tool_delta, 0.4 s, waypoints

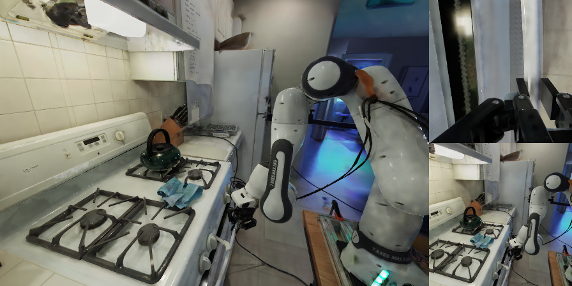R 113 605 586, -30 95 7, 91 31 -28, 18. Camera 451, 1 33 94, 100 -4 0

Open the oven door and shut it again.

R504476513504502498482
